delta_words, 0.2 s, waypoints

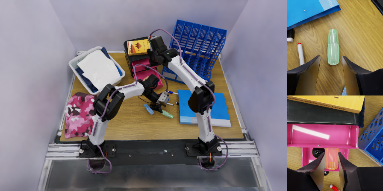R 54 754 653, -24 70 67, 95 2 33, 23. L 122 900 404, 75 49 -43, -50 1 -86, 42. Camera 953, 0 87 48, 100 0 0

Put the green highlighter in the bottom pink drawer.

R right 3 up 10 away 28 tipaway 6 cw 1 close 23 L right 7 down 30 near 5 ccw 1 tipleft 1 close 1
